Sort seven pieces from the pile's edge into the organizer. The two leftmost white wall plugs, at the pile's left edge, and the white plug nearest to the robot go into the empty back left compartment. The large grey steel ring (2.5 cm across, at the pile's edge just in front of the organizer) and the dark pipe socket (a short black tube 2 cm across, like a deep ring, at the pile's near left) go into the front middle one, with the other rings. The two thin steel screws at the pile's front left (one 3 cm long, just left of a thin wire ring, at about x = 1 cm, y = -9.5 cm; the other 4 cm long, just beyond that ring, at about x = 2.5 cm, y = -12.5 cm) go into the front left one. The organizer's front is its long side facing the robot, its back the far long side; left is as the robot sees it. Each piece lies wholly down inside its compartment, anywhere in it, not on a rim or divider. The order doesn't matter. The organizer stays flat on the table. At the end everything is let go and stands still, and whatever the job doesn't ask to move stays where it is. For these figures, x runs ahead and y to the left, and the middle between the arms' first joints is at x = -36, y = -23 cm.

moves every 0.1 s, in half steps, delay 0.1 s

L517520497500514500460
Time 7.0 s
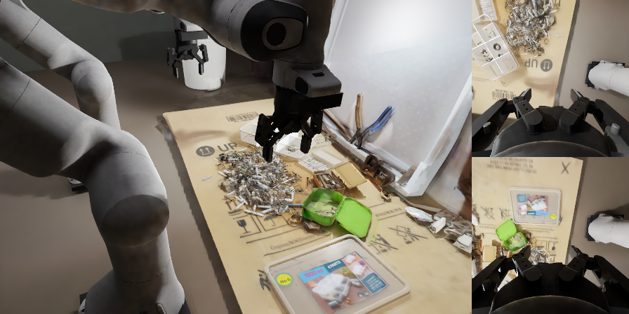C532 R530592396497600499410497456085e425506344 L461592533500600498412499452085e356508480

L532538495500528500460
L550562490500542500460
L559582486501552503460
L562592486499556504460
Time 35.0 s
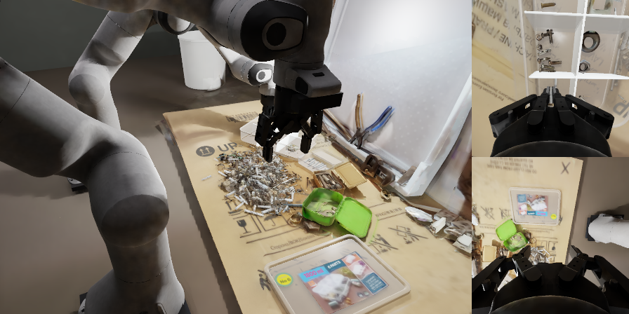C532 R530592396497600499410497456085e425506344 L539660569500600500441500419005e452534518

L496498499
L496498499
L496498499
L496498499
L496498499
L496498499
L496498499
L496498499
L496498499502500501514
L496498499502500501509
L497498501502500501508
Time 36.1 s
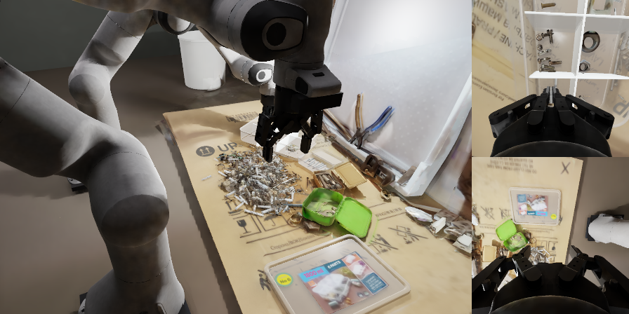C532 R530592396497600499410497456085e425506344 L539660569500600500441500419010e452534518

L497498501
L497498501
L498498499
L499498497
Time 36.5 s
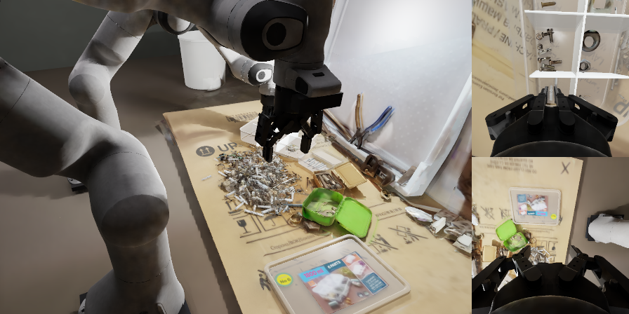C532 R530592396497600499410497456085e425506344 L539660569500600500441500419014e452534518

L499498497
L499498497
hold
hold
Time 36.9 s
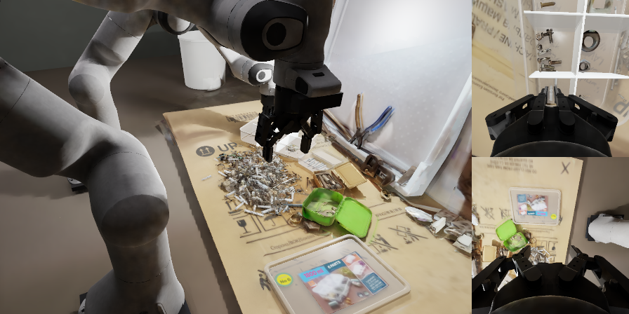C532 R530592396497600499410497456085e425506344 L539660569499600501441500420014e452534518

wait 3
L498474499
L498452499
L498412499
L497382498501500503500
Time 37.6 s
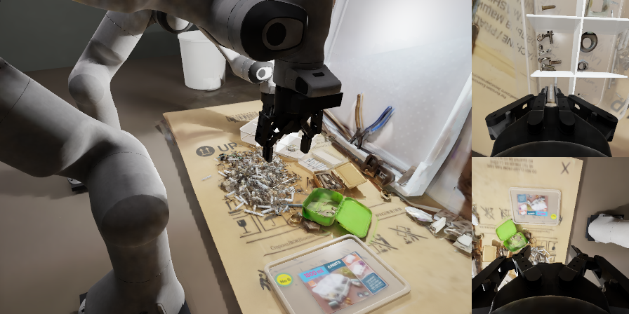C532 R530592396497600499410497456085e425506344 L539657569499600501441500419014e451532517

L485376471508504510500
L475380447514508519500
L468426421517510521500
L464470406517510521500
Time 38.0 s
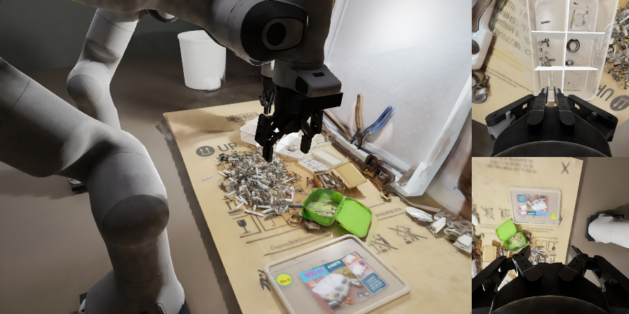C532 R530592396497600499410497456085e425506344 L537638566493600505439500421014e445524513

L459504406516508520500
L456522411514508519500
L454524417514508519500
L456518421515508517500
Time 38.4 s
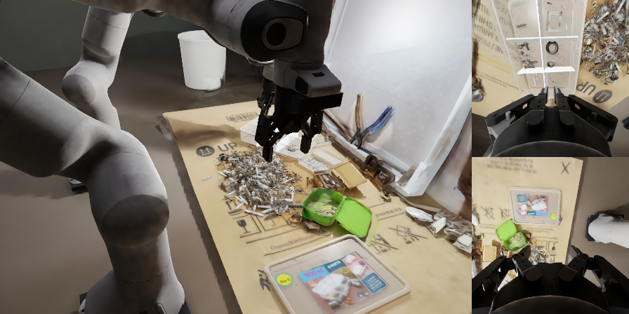C532 R530592396497600499410497456085e425506344 L531637551482597514435499424014e443520505

L459514420515508517500
L461514417516508515500
L461514417516508515500
L464524421516508515500
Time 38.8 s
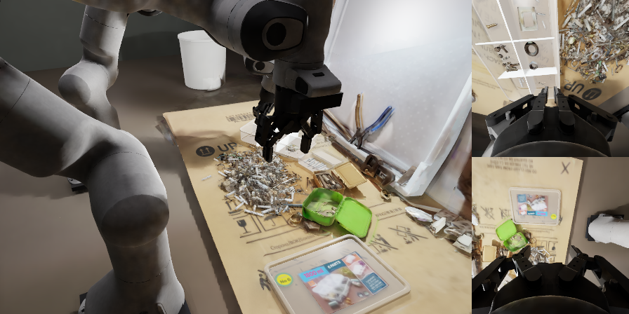C532 R530592396497600499410497456085e425506344 L525639538473593524432499426014e442518498

L467532430514508514500
L474536442513506513500
L480536453511506512500
L492530473507504507500
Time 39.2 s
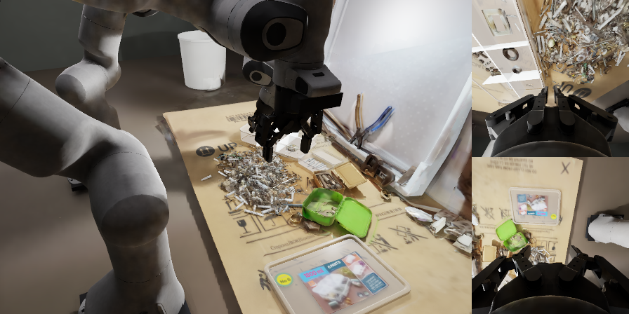C532 R530592396497600499410497456085e425506344 L519642527467589532430500429014e441518493

L499536483504502505500
L505538489
L506540492501502503500
L507540490
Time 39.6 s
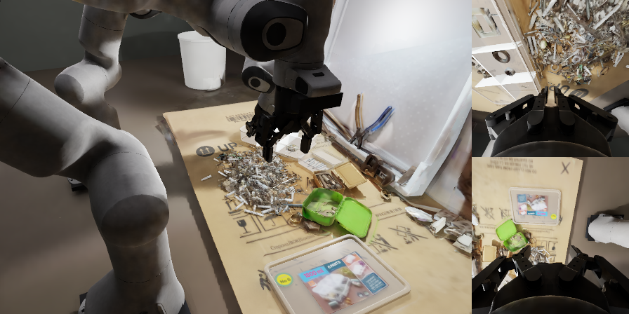C532 R530592396497600499410497456085e425506344 L517645525465587535429499429014e442519491

L510540488
L513538487501502498500
L513538487501504498500
L516540487
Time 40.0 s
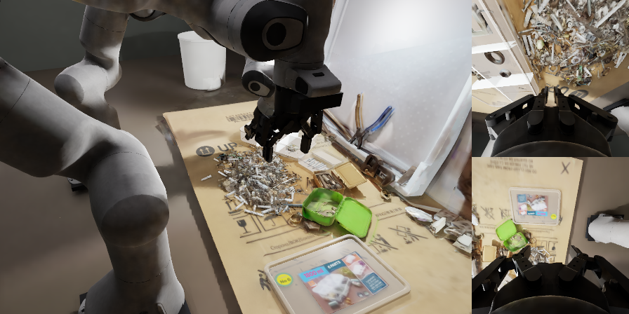C532 R530592396497600499410497456085e425506344 L516648524463586535429499429014e444520491

L518536488
L518530490
L519526493
L519522493
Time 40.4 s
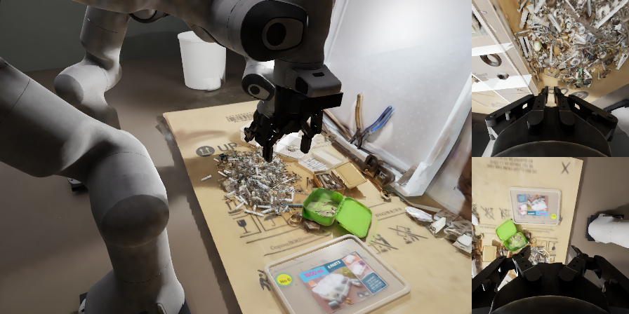C532 R530592396497600499410497456085e425506344 L515650524463586536429499430014e445521490

L519522493
L519522493
L516520494
L512516496
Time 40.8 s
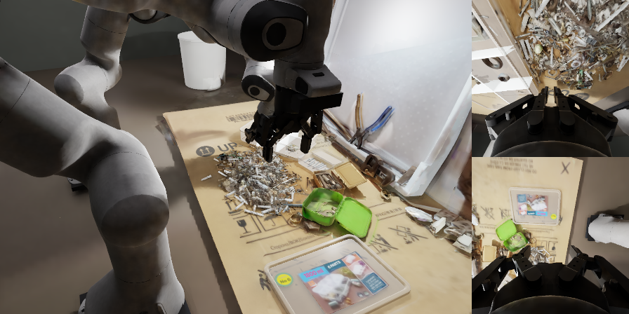C532 R530592396497600499410497456085e425506344 L517651523464586536428499430014e445522490

L510508499
L508502503
L507498504
L504496505
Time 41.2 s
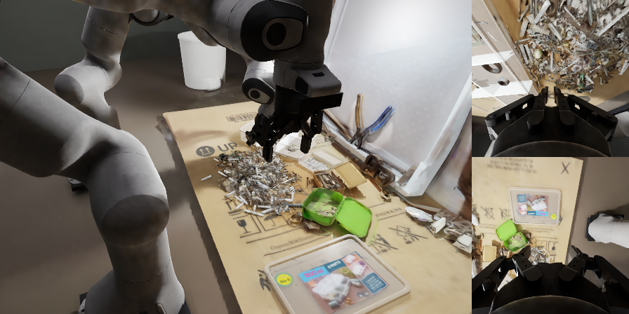C532 R530592396497600499410497456085e425506344 L518653522465586536428500431014e446523490

hold
hold
L497500498
L497500498
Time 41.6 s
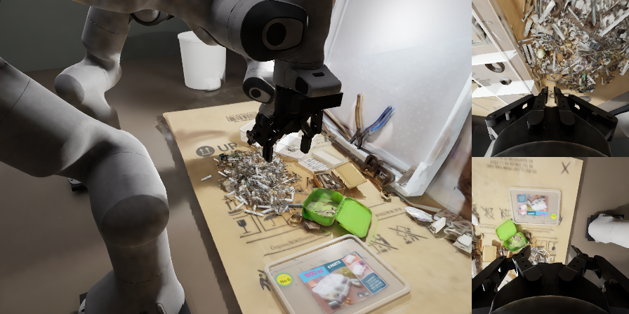C532 R530592396497600499410497456085e425506344 L518653523465587536428500430014e446523490

L497500498
L496498499
L496498499
L496498499
L496498499
L496498499
L497510501
L497522501501500503500
L497532501
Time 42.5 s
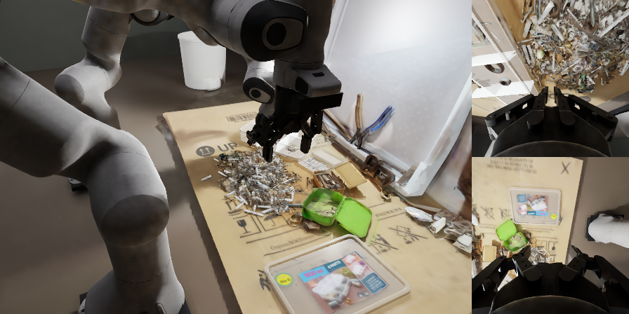C532 R530592396497600499410497456085e425506344 L518653523465587536428500431014e447523490

L500536500
L506530499
L510526499
L514522500
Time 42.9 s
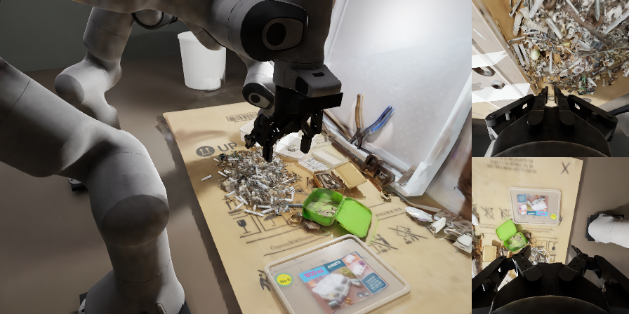C532 R530592396497600499410497456085e425506344 L516657523463585536428498431014e448525490

L514520500
L516520498
L516522498
L516520498
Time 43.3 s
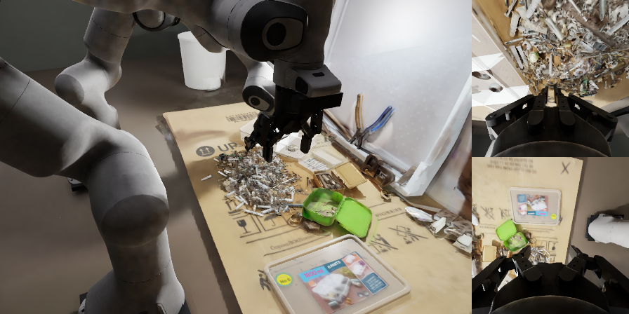C532 R530592396497600499410497456085e425506344 L516659523463585537428498431014e449526490

L516520498
L514516500
L514512500
L514508500
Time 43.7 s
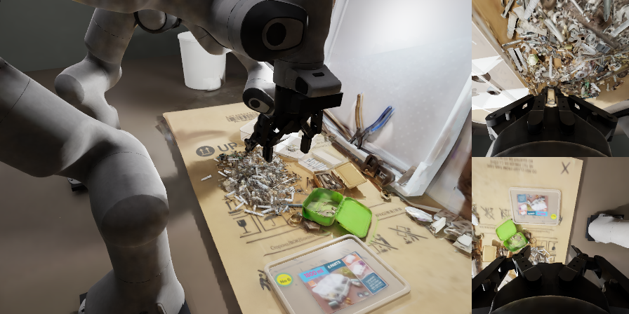C532 R530592396497600499410497456085e425506344 L516661523462585537427498431014e450527489

L514508497
L514508497
L511508498
L508508498
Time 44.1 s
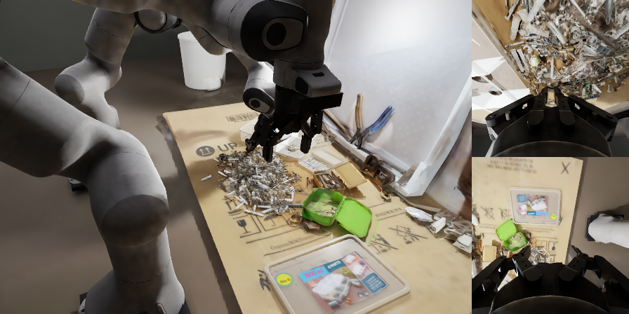C532 R530592396497600499410497456085e425506344 L517661523463586537428499431014e450527490

L506508499
L504506498
L501506498
L501506498
L501506498
L501506498
L501506498
L501506498
L501506498
L501506498
L501506498
L497502498
L492500497
L488500499
L484500499
L479500498
L476500501
L476498501
L476498501
L476496501
L476496501
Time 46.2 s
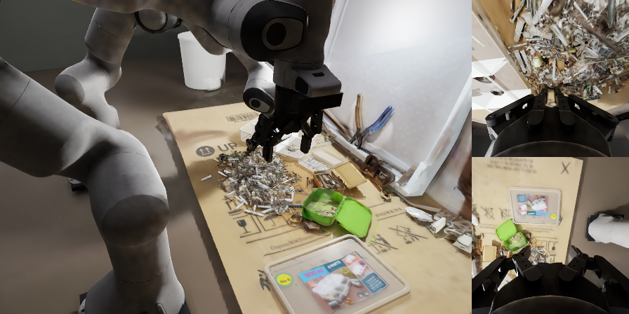C532 R530592396497600499410497456085e425506344 L518661523464586536428499431014e450527490

L476494501
L476494501
L476494501
L476492501
L476492501
L476490501
L476490501
L476488501
L476488501
L476486501
L476486501
L476486501
L476484501
L476484501
L478478500
L487472501
L504472501
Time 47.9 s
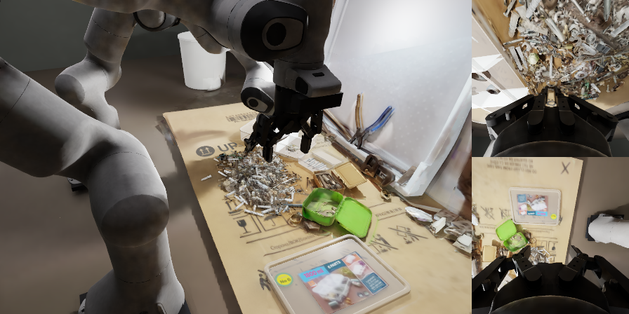C532 R530592396497600499410497456085e425506344 L516661523464586536428499430014e449526490

L516474501
L515478503
L512482503
L511484502
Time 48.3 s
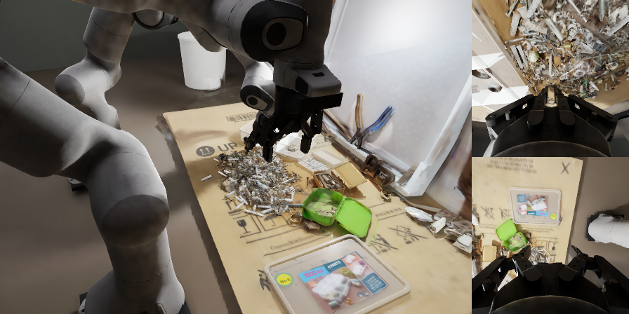C532 R530592396497600499410497456085e425506344 L516659523465587535428499430014e449525490

L511484502
L511484502
L505486503
L501490503
L499496502
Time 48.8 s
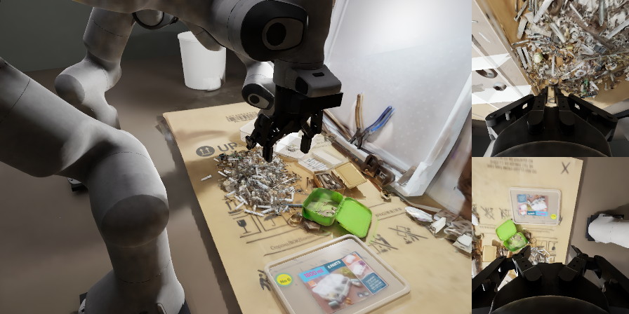C532 R530592396497600499410497456085e425506344 L518658523465587536429500430014e448525490

hold
hold
hold
hold
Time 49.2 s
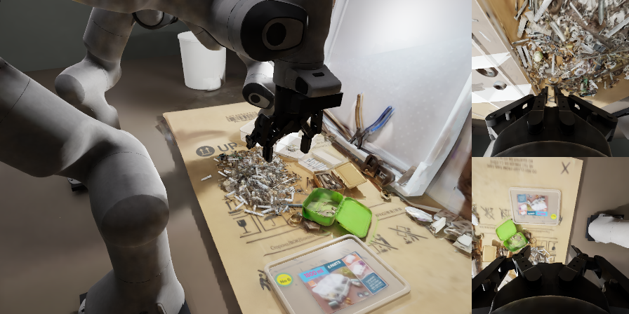C532 R530592396497600499410497456085e425506344 L517657523464586536428499430014e448525490

L494504498502504501486
L489508495502506501486
L486510493502508501489
L481514492502510501500
